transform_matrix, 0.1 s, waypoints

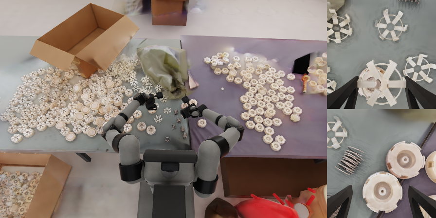R 525 -125 50, 46 33 -82, 58 -81 0, 73. L 544 103 80, 12 -42 -90, -96 -27 0, 59. Camera -188 19 1233, 52 1 -85, 3 -100 0
right matrix: 0.668 0.582 0.464 0.525 0.477 -0.814 0.333 -0.125 0.571 -0.001 -0.821 0.050; gripper: 0.073
left matrix: 0.245 -0.963 0.115 0.544 -0.867 -0.271 -0.418 0.103 0.433 0.002 -0.901 0.080; gripper: 0.059

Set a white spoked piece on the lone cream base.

right matrix: 0.663 0.585 0.468 0.525 0.479 -0.811 0.335 -0.124 0.575 0.002 -0.818 0.050
left matrix: 0.152 -0.985 0.075 0.556 -0.892 -0.170 -0.419 0.126 0.426 -0.003 -0.905 0.070; gripper: 0.054
